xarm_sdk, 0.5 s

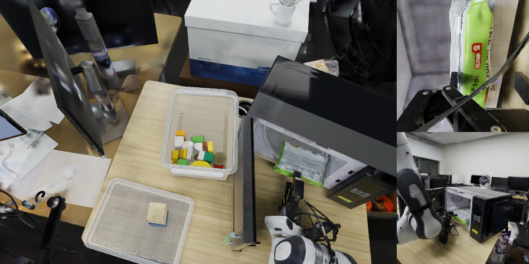R 593 -215 64, 99 -4 -15, -15 2 -99, 70. Camera 244 18 889, 46 13 -88, 27 -96 0
arm.set_servo_cartesian([592.9, -215.3, 64.1, -98.8, 0.7, -92.2])
arm.set_gripper_position(681)

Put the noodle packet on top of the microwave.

arm.set_servo_cartesian([623.6, -230.7, 81.1, -96.1, 0.4, -93.2])
